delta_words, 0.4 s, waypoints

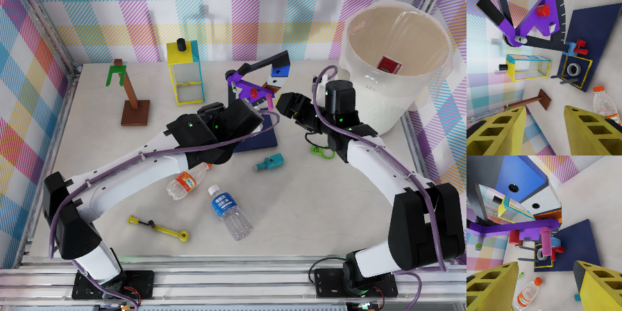R 133 738 576, -57 45 68, 69 72 10, 58. L -48 675 485, -6 61 79, 29 77 -57, 39. Camera 948, -1 87 50, 100 1 0

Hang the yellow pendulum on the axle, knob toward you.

R down 2 tipaway 0 open 1 L left 73 down 82 near 74 tipnear 25 cw 16 tipleft 13 open 1
